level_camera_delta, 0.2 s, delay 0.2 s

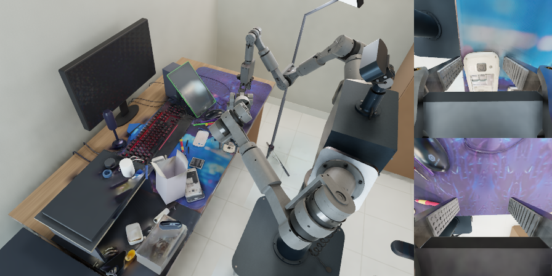R 212 908 1213, 3 100 3, 46 -4 89, 81. L 108 1003 892, 2 100 4, -93 0 37, 70. Camera 1010, 0 72 69, 100 0 0

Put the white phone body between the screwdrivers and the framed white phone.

R500500500500500500500 L501499501500500500484
